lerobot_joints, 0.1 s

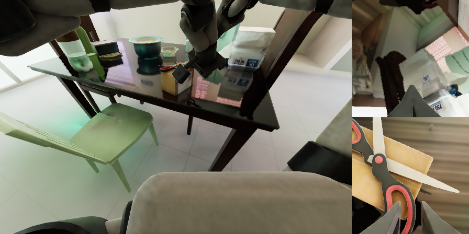R joints 33 165 80 -81 102 41 -58, 589 -17 130, 17 57 -80, 96 -29 0, 19. L joints -98 34 -63 -108 -82 -66 -14, 456 -52 107, 45 -27 -85, 83 48 28, 0. Torso joints 320. Base. Camera 64 60 292, 70 0 -72, 0 -100 0
{"right_j1.pos": 33.0, "right_j2.pos": 164.9, "right_j3.pos": 80.5, "right_j4.pos": -80.7, "right_j5.pos": 102.1, "right_j6.pos": 41.0, "right_j7.pos": -58.2, "right_grip.pos": 22, "left_j1.pos": -97.8, "left_j2.pos": 34.3, "left_j3.pos": -63.3, "left_j4.pos": -107.9, "left_j5.pos": -82.0, "left_j6.pos": -66.0, "left_j7.pos": -14.0, "left_grip.pos": 0, "t1.pos": 320.0, "forward.pos": 0.0, "left.pos": 0.0, "turn_left.pos": 0.0}

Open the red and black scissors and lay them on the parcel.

{"right_j1.pos": 30.1, "right_j2.pos": 165.1, "right_j3.pos": 80.2, "right_j4.pos": -79.2, "right_j5.pos": 102.1, "right_j6.pos": 42.8, "right_j7.pos": -61.4, "right_grip.pos": 22, "left_j1.pos": -97.8, "left_j2.pos": 34.3, "left_j3.pos": -63.3, "left_j4.pos": -107.9, "left_j5.pos": -82.0, "left_j6.pos": -66.0, "left_j7.pos": -14.0, "left_grip.pos": 0, "t1.pos": 320.0, "forward.pos": 0.0, "left.pos": 0.0, "turn_left.pos": 0.0}
